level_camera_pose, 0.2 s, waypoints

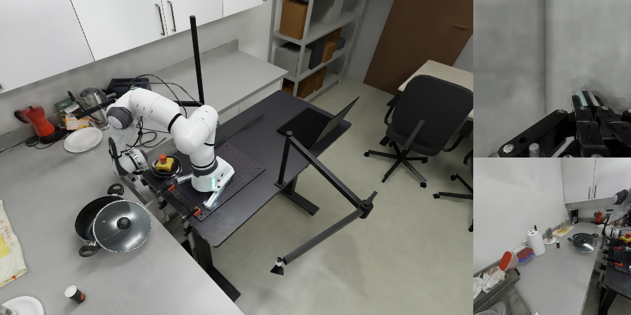R -447 1308 921, 53 66 -53, 47 -75 -47, 0. Camera 1187, 0 72 69, 100 0 0
R388827480553566447547425453000

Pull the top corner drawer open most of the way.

R387827481553567447547426452000
